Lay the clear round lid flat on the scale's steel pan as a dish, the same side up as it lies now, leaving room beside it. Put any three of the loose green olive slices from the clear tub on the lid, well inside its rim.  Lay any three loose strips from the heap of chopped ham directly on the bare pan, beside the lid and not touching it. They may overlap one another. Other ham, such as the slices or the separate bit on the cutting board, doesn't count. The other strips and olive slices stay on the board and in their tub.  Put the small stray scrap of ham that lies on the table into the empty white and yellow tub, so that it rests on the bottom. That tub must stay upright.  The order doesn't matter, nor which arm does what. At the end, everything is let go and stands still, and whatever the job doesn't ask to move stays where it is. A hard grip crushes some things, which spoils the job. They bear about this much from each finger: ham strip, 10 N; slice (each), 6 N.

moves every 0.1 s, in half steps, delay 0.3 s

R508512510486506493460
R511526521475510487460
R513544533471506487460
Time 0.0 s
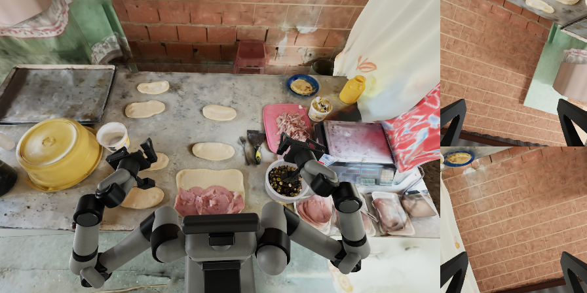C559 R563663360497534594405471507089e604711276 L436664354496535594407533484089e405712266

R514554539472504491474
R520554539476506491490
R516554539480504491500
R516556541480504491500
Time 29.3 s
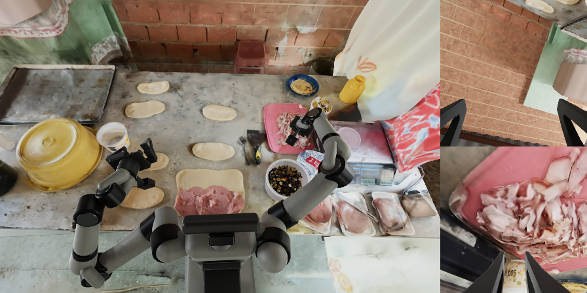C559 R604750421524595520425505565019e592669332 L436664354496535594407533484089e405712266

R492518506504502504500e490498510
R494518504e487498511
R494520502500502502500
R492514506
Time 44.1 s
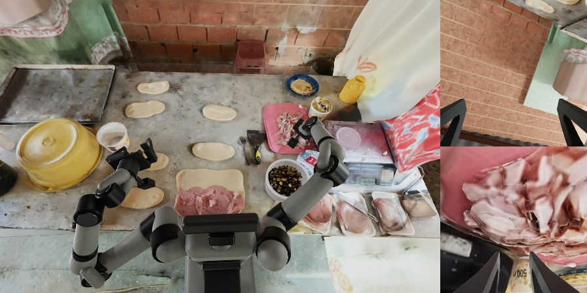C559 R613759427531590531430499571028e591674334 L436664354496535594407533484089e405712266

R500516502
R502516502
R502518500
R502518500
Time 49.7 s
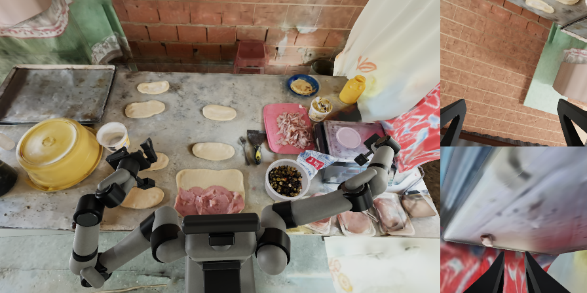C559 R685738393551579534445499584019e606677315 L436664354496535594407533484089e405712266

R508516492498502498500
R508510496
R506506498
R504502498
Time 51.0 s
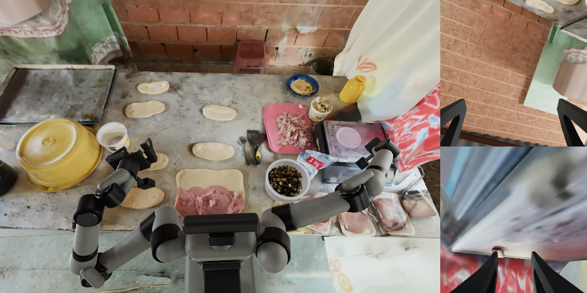C559 R688742390552579533446500584032e606681316 L436664354496535594407533484089e405712266

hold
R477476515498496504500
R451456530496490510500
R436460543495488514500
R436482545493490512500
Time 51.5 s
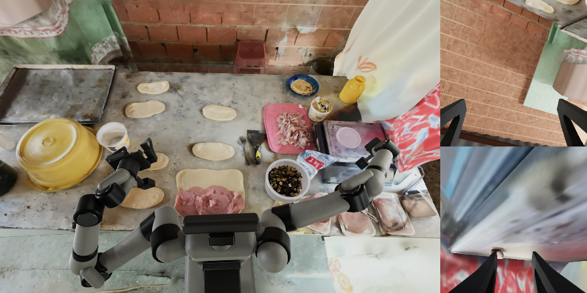C559 R688742390552579533446500584033e606681316 L436664354496535594407533484089e405712266

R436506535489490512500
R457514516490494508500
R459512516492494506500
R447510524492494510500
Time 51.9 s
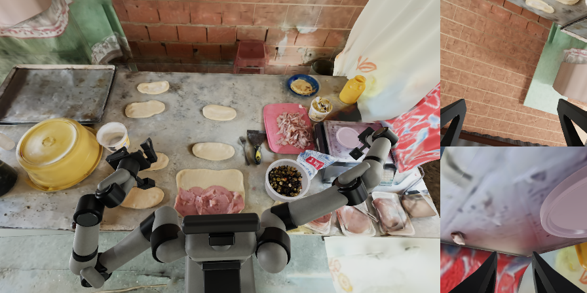C559 R674735400541584534440497580033e603677321 L436664354496535594407533484089e405712266

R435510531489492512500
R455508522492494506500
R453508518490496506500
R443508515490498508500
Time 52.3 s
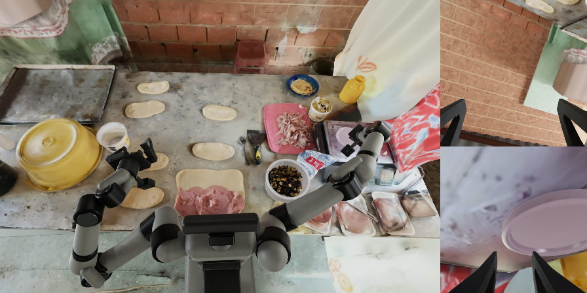C559 R664737404533589532437496577033e600678325 L436664354496535594407533484089e405712266

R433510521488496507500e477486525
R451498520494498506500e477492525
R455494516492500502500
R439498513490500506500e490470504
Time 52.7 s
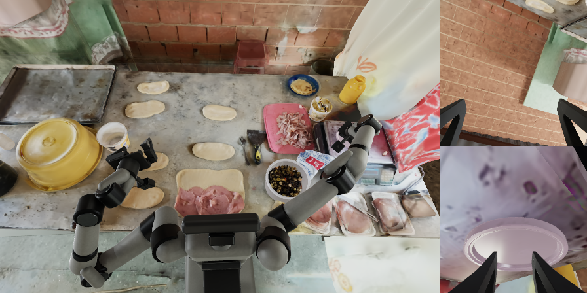C559 R653740408527593526435498576033e596678330 L436664354496535594407533484089e405712266

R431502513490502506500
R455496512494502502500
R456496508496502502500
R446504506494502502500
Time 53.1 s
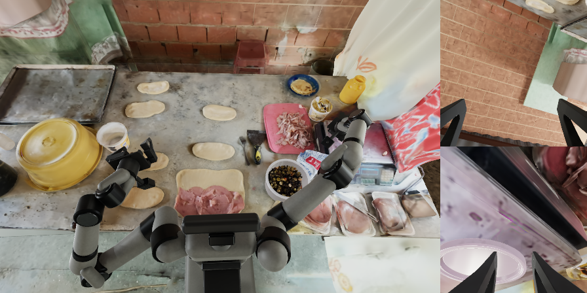C559 R641740412522595521434499575033e594673332 L436664354496535594407533484089e405712266

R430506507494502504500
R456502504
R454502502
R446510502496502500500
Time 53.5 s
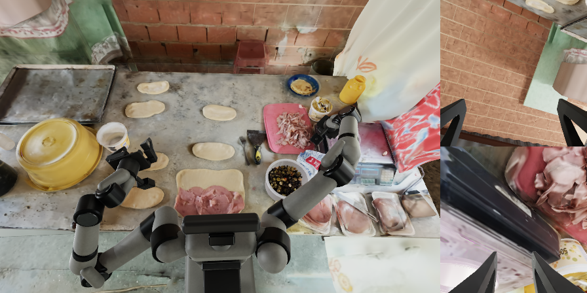C559 R629741414520596517435500576033e592667332 L436664354496535594407533484089e405712266

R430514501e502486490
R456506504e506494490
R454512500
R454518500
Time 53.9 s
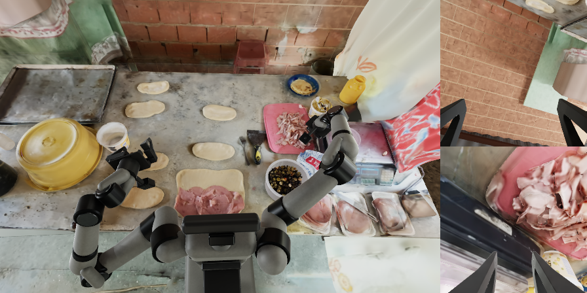C559 R617743415519597515436501576033e590662331 L436664354496535594407533484089e405712266

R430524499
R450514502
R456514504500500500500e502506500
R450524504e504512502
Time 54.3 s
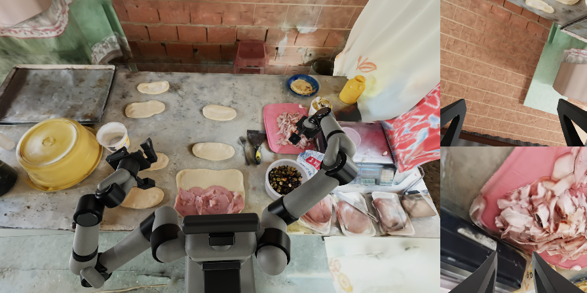C559 R606746416519597515436500577033e590661331 L436664354496535594407533484089e405712266

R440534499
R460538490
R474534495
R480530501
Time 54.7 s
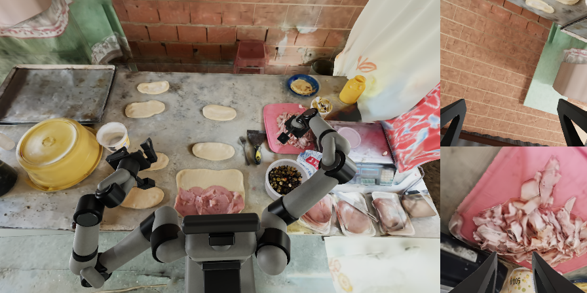C559 R595747419518597518435499576033e589660331 L436664354496535594407533484089e405712266

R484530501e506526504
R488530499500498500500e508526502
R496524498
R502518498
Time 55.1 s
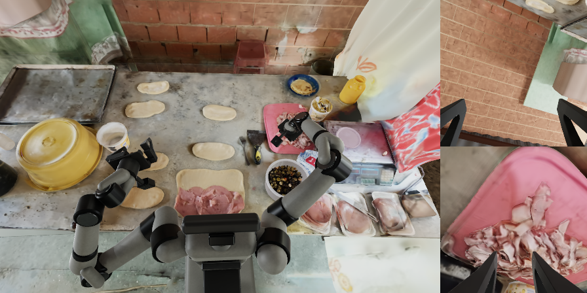C559 R588755418518597516435500576033e588663334 L436664354496535594407533484089e405712266

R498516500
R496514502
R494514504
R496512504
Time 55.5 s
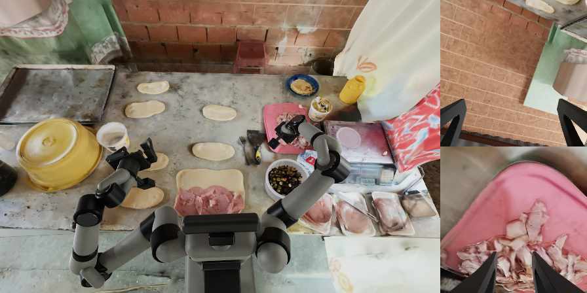C559 R586759418518597515435500576033e588666334 L436664354496535594407533484089e405712266

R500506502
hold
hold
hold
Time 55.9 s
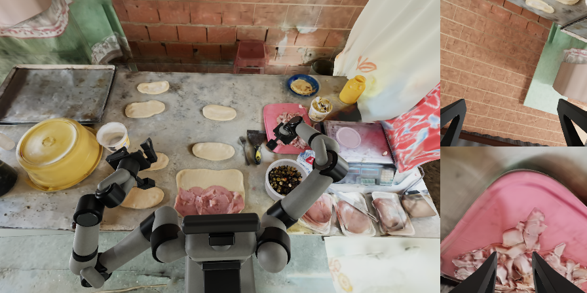C559 R585762418518597515435500576033e588667335 L436664354496535594407533484089e405712266

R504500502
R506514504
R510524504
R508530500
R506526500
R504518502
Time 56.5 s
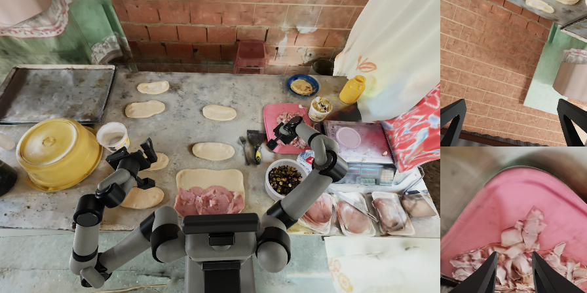C559 R585762419518597516435499576033e588668336 L436664354496535594407533484089e405712266

R504514502
R502510502
R502512500
R500514502
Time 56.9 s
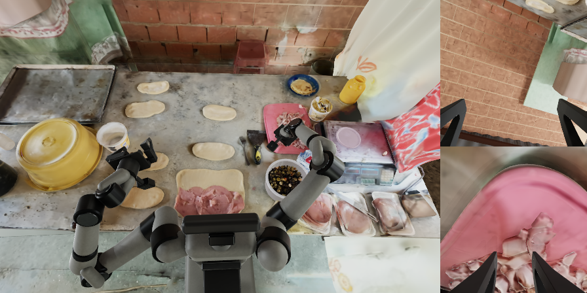C559 R587767419518597516436500577033e587671337 L436664354496535594407533484089e405712266

R500514500
R498510498
hold
hold
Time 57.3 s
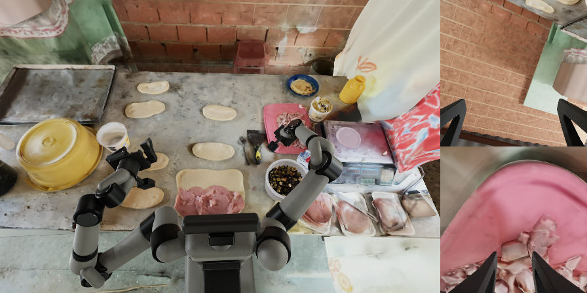C559 R588769420519597516436499577033e587673338 L436664354496535594407533484089e405712266

hold
R498502500498498500495
R498502500500498500495
R500502498500500500495
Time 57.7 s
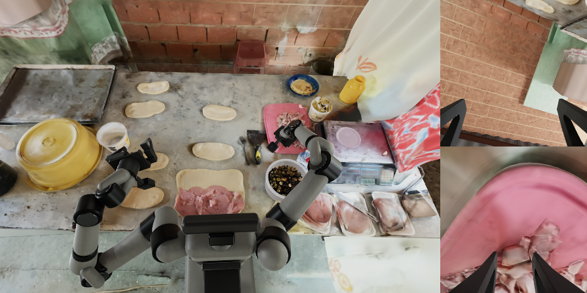C559 R588770420519597516436500577033e586674338 L436664354496535594407533484089e405712266

R500500500500500500495
R500502498500500500495
R502500500500500500495
R500500498500500500495
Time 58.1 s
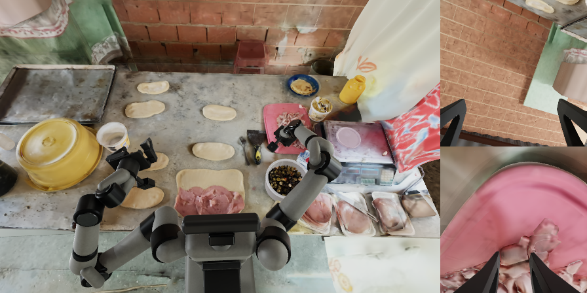C559 R588770420519597516435500576027e586674338 L436664354496535594407533484089e405712266

hold
R500502498498500500509
hold
hold
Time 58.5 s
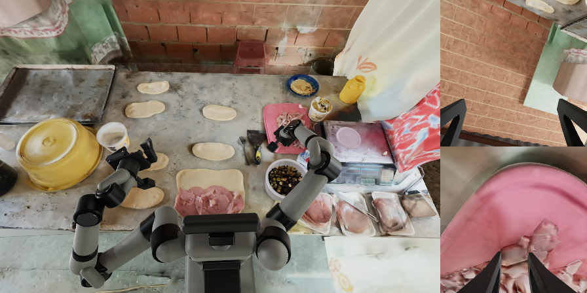C559 R588770420519597516435500576025e586674338 L436664354496535594407533484089e405712266

R502476494
R506450490
R535420490
R562404495502502498500
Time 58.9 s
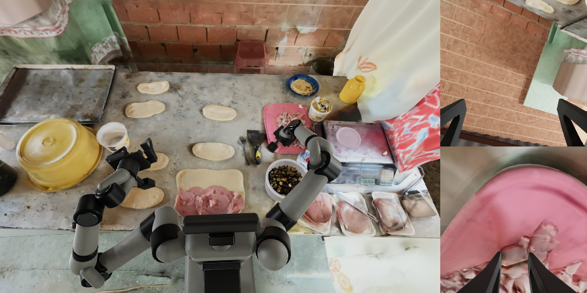C559 R588770420519597516435500576025e586674338 L436664354496535594407533484089e405712266

R588412494502502496500
R596426492502502494500
R592444494502502494500e527500471
R578462494e523510479
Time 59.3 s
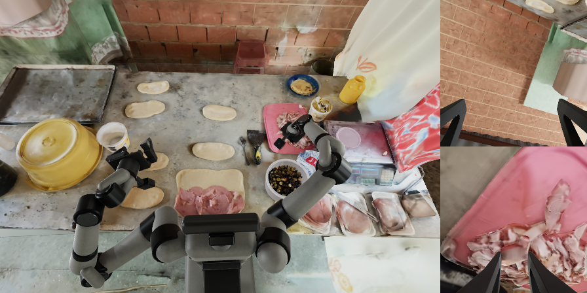C559 R593758418519597515435501576025e590667334 L436664354496535594407533484089e405712266

R568466495502502498500
R546482494
R548484492500502496500
R562478493
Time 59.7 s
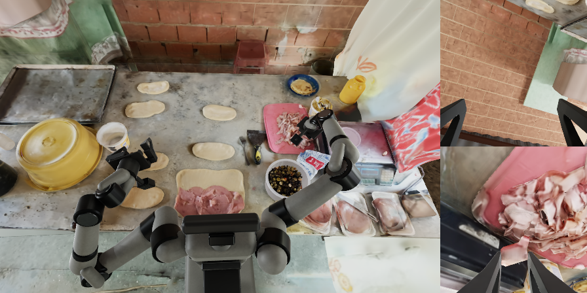C559 R612746416521596516435502576025e595666328 L436664354496535594407533484089e405712266

R577478489502502496500
R552490492
R549496488500502496500
R561492485500502494500
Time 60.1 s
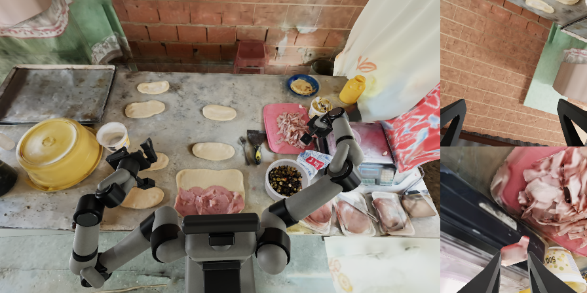C559 R623742415524596516436503577025e595667328 L436664354496535594407533484089e405712266

R577486483502504494500
R551492488
R551500484500502494500
R557498481502502492500
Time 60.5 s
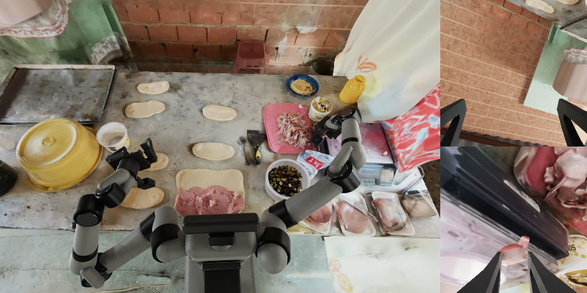C559 R634739413526595517437503578025e596669328 L436664354496535594407533484089e405712266

R573492477504504490500
R549494484504504496500
R549496480504504494500
R557494475504502492500
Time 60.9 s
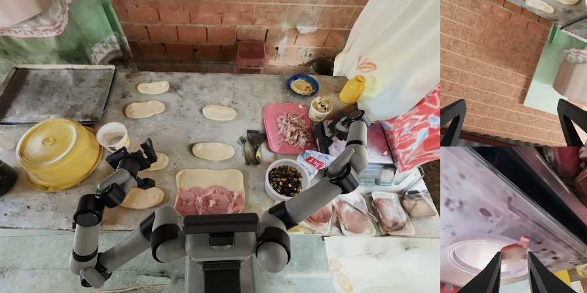C559 R646739410531593519438505579025e597672328 L436664354496535594407533484089e405712266

R572492467506504490500
R551490480506504494500
R549486480508504494500
R559482477510504490500
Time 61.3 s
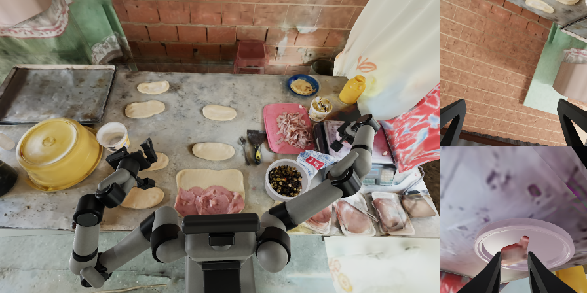C559 R656738405535591520440506580025e599674326 L436664354496535594407533484089e405712266

R569484469513506489500
R547490478508504492500
R543490482508504494500
R553488478510504490500
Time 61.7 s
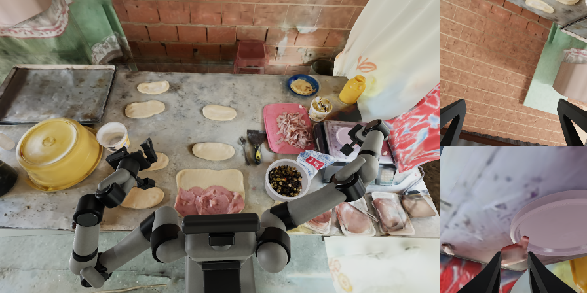C559 R668736400541588524442505581025e602675322 L436664354496535594407533484089e405712266

R561488473513504489500
R549496474510504492500
R529508487506502496500
R522512493504502496500
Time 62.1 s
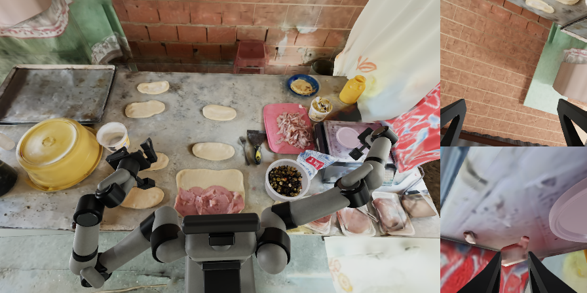C559 R678734395547584529444503583025e605676318 L436664354496535594407533484089e405712266

R520514493504502496500
R516512495
R514508497502500496500
R512512495
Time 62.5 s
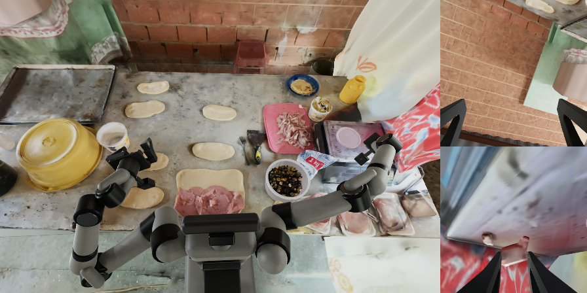C559 R684737392549581531445501584025e606678315 L436664354496535594407533484089e405712266

R508508498502500496500
R510508496
R510506496504502498500
R508502498
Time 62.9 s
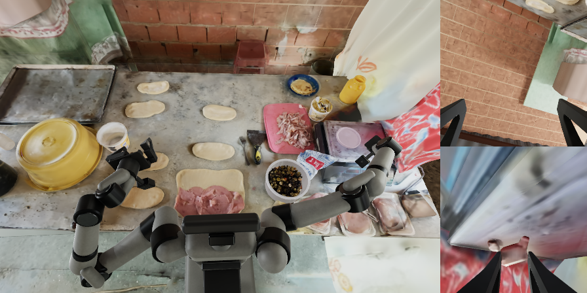C559 R686739391550580532446501584025e606680316 L436664354496535594407533484089e405712266

R506498500
R502496502
hold
R502494504
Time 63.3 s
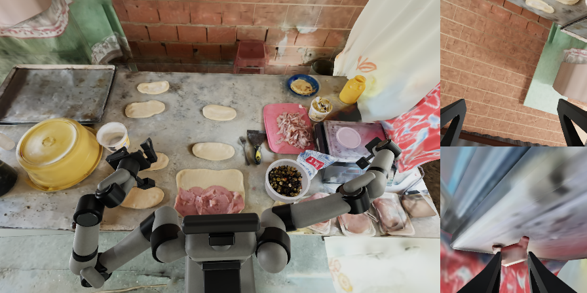C559 R688741390552579533446500584025e607681315 L436664354496535594407533484089e405712266

R502494502
R502496502
R502494502
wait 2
R500500500500500500514
R500500500500500500507
hold
